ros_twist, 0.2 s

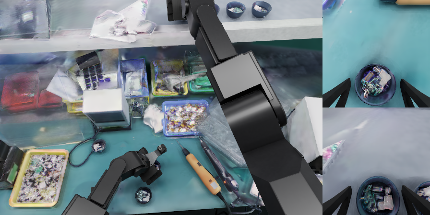R 783 -104 480, 81 7 -59, 9 -100 1, 79. L 416 28 38, 21 -36 -91, -86 -50 0, 77. Camera 111 13 940, 54 -4 -84, -7 -100 0

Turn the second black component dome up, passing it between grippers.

right_twist: {linear: {x: -0.024, y: 0.008, z: 0.026}, angular: {x: 0.00, y: 0.00, z: 0.00}}
right_gripper: {position: 0.080}
left_twist: {linear: {x: 0.007, y: 0.007, z: 0.075}, angular: {x: 0.01, y: 0.00, z: 0.00}}
left_gripper: {position: 0.078}
